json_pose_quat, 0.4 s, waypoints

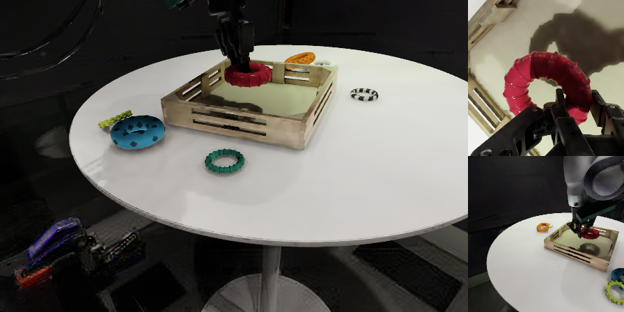R 612 171 80, 1 -26 -97, 24 94 -25, 29. Camera 171 -331 291, 54 65 -54, 76 -65 -4
{"arm": {"position": [0.612, 0.171, 0.080], "rotation": [0.022, 0.117, 0.984, -0.130], "gripper": 0.029}}

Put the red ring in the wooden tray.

{"arm": {"position": [0.621, 0.184, 0.036], "rotation": [0.025, 0.106, 0.986, -0.126], "gripper": 0.000}}
